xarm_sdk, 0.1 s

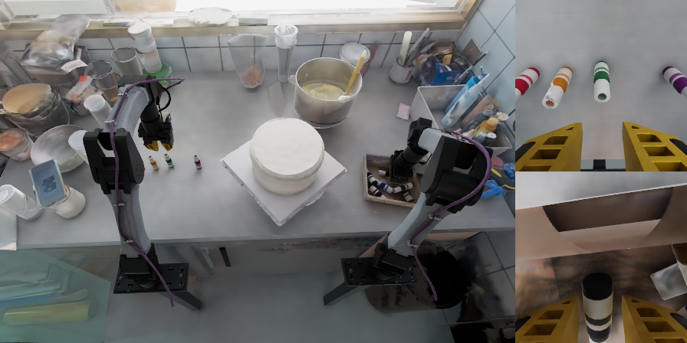R 323 -469 19, 9 -3 -100, -97 24 -9, 28. L 394 332 120, -12 0 -99, 1 -100 0, 27. Camera -176 32 882, 52 -2 -85, -3 -100 0
right.set_servo_cartesian([323.0, -468.6, 19.4, -174.8, -0.2, -103.9])
right.set_gripper_position(252)
left.set_servo_cartesian([393.7, 332.3, 119.6, 179.9, 6.8, 0.7])
left.set_gripper_position(243)

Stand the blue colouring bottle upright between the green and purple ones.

right.set_servo_cartesian([318.6, -467.1, 29.2, -175.8, -0.1, -103.5])
right.set_gripper_position(309)
left.set_gripper_position(239)
